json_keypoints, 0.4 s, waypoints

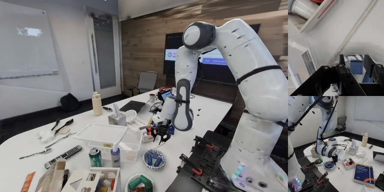R 425 2 91, 20 10 -97, -92 -31 -22, 38. Camera 78 553 654, 62 -71 -34, -75 -67 3
{"arm": {"points": [400.7, -9.0, 207.7, 452.0, 11.6, 97.3, 398.4, -6.7, 84.3]}}

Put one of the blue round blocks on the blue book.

{"arm": {"points": [365.9, 53.0, 212.8, 411.3, 95.3, 106.1, 368.1, 60.7, 89.6]}}
